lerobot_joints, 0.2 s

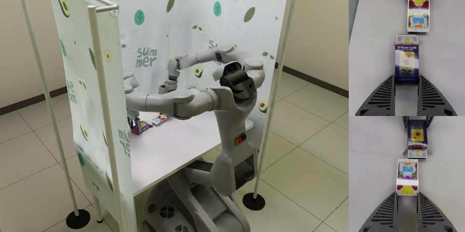R joints 20 -34 -111 -74 35 -20 60, 562 -78 28, -5 31 -95, 99 17 0, 51. L joints -16 40 100 -88 -28 52 -58, 554 155 30, 2 -14 -99, -98 -17 0, 61. Camera -849 1014 1237, 64 -53 -56, -64 -77 0
{"right_j1.pos": 19.9, "right_j2.pos": -33.6, "right_j3.pos": -110.6, "right_j4.pos": -73.9, "right_j5.pos": 34.6, "right_j6.pos": -19.7, "right_j7.pos": 60.1, "right_grip.pos": 43, "left_j1.pos": -16.0, "left_j2.pos": 40.4, "left_j3.pos": 99.7, "left_j4.pos": -88.2, "left_j5.pos": -28.5, "left_j6.pos": 52.1, "left_j7.pos": -57.6, "left_grip.pos": 51}

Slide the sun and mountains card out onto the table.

{"right_j1.pos": 20.7, "right_j2.pos": -35.1, "right_j3.pos": -111.4, "right_j4.pos": -75.3, "right_j5.pos": 33.9, "right_j6.pos": -19.6, "right_j7.pos": 60.4, "right_grip.pos": 41, "left_j1.pos": -16.0, "left_j2.pos": 40.4, "left_j3.pos": 99.7, "left_j4.pos": -88.2, "left_j5.pos": -28.5, "left_j6.pos": 52.1, "left_j7.pos": -57.6, "left_grip.pos": 49}
